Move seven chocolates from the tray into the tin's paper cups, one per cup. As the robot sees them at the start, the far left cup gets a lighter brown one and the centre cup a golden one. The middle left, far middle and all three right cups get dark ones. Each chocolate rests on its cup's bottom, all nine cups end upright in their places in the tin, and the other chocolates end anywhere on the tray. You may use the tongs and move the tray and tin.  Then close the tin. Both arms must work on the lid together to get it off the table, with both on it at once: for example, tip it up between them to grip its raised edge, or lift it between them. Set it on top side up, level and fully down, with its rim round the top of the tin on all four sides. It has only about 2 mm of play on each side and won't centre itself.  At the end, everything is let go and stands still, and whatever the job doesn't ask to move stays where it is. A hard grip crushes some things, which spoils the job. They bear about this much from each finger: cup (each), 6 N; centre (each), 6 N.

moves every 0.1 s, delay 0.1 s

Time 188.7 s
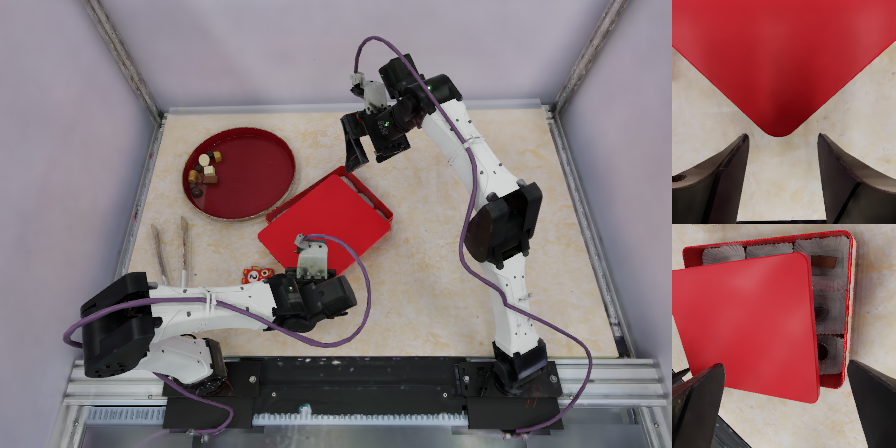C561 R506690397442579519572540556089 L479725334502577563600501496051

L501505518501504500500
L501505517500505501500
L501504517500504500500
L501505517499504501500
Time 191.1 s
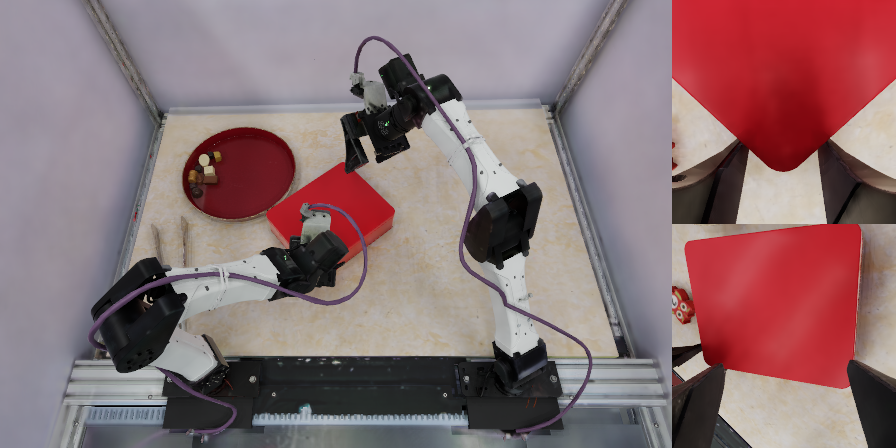C561 R506690397441579519572540556089 L480727351507577563599501488051

L501498501
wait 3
L498497487
L497495475
L495483464500499500506
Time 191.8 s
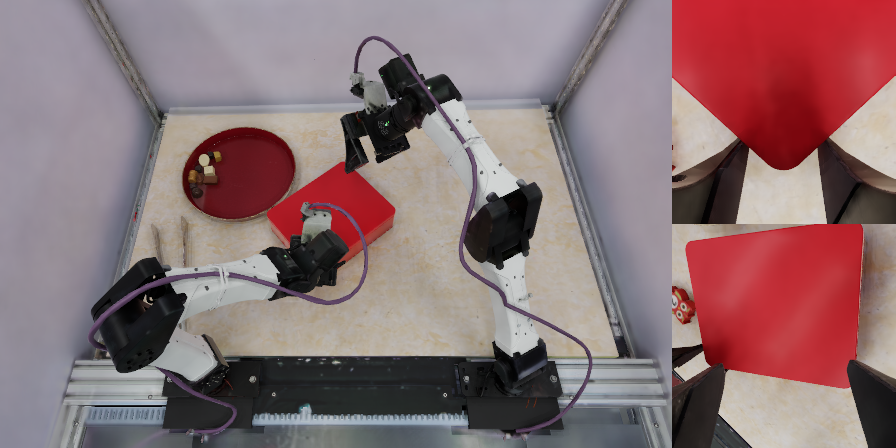C561 R506690397441579519572540556089 L480726351508577563599500488051

L490474457500498502506
L482467458499496504521
L478462462499495506517
L476464467499494507529
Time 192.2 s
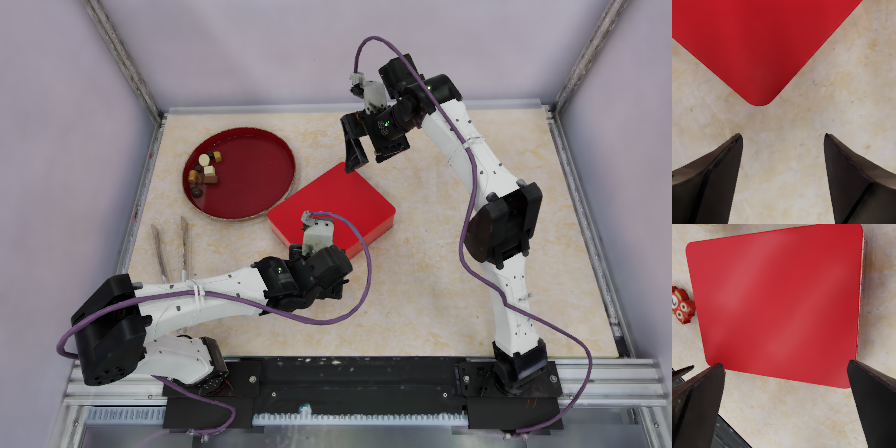C561 R506690397441579519572540556089 L484716341515575564599494484066

L473470470499495508518
L472486479498495509513
L473498487498495510500
L476505493499495509500
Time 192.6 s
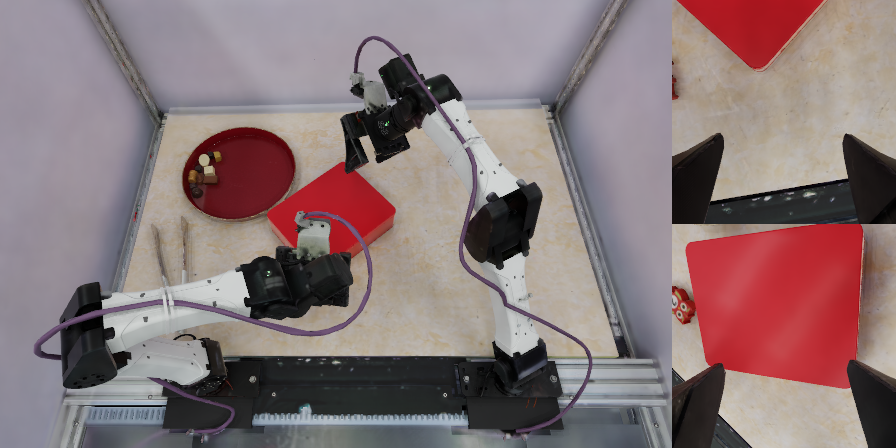C561 R506690397441579519572540556089 L483705334515575564599493485089

L481506495500496508500
L484505496501497507500
L486504496501498506500
L488504497501498505500
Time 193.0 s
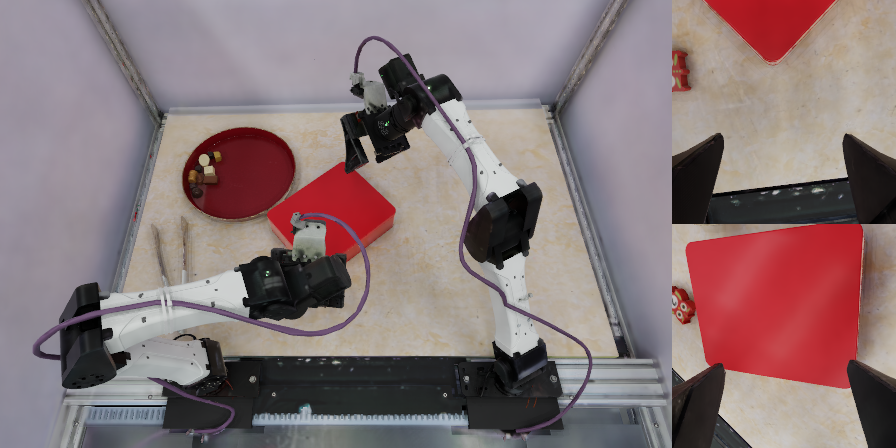C561 R506690397441579519572540556089 L480705333511576564599496487089

L491503498500499504500
L493503499
L496503499
L498502499
